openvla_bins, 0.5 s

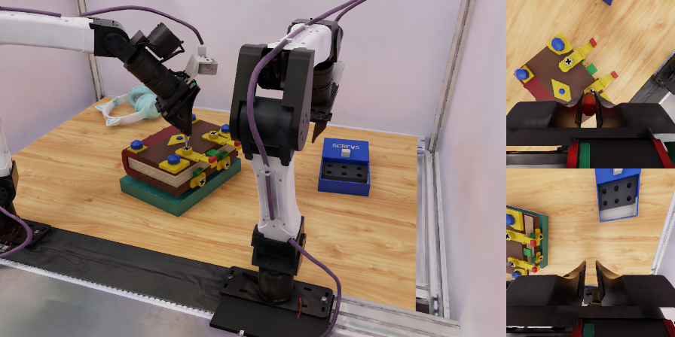R 119 -74 943, 8 48 87, 94 27 -23, 20. L -145 -94 994, 62 55 57, 32 48 -81, 21. Camera 623, 0 -86 -52

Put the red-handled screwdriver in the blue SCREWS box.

89 95 152 101 114 190 60 118 104 138 188 154 103 0
